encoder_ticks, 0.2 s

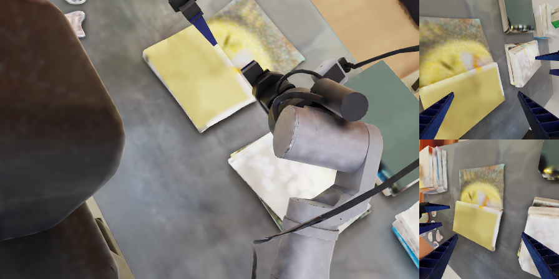R joints -47 -20 31 -92 -55 77 -52, 408 68 139, 20 59 -78, 22 -81 -55, 103. L joints -15 48 0 -87 89 75 97, 389 246 112, 28 -66 -70, -18 -75 64, 103. Camera 142 -196 975, 16 28 -95, 87 -50 0
1510,1824,2398,1004,1428,2920,1458,103,1873,2598,2045,1061,3063,2900,3146,103

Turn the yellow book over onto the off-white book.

1514,1870,2432,1040,1468,2879,1466,103,1866,2607,2055,1141,3088,2928,3208,103
